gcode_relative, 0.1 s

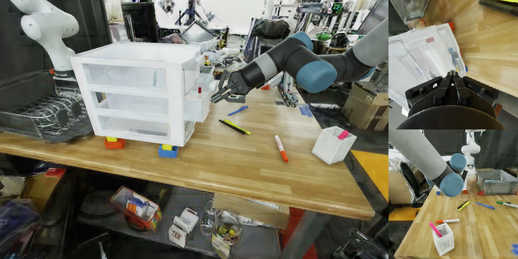R 624 230 167, 28 77 -57, -64 -30 -71, 1. Camera 126 536 423, 76 -35 -55, -41 -91 1

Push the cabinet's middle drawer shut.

G91 G1 X3.2 Y4.3 Z0.0 A0.0 B0.0 C0.0 S0.0
